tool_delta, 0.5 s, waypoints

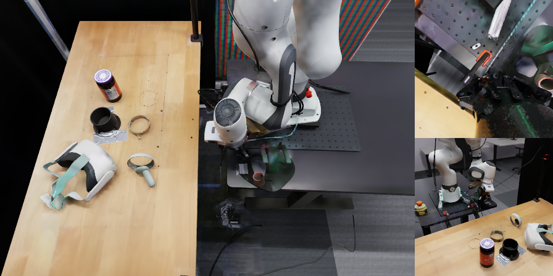R 104 899 407, 16 98 14, 60 2 -80, 30. Camera 904, -1 89 45, 100 1 0

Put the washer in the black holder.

R497511508498499501499
